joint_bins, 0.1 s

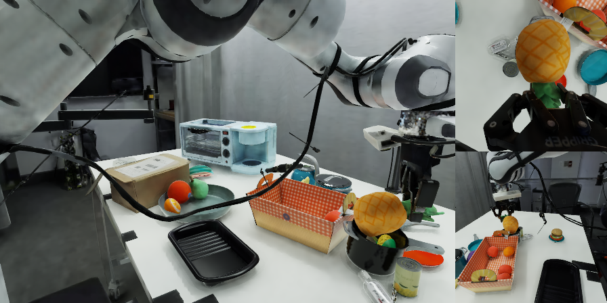R joints -10 46 -6 -70 5 115 37, 730 -178 135, -2 0 -100, 80 61 -1, 48. Camera 91 -381 421, 59 77 -25, 79 -61 -2

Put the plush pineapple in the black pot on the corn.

128 129 128 128 128 129 128 23
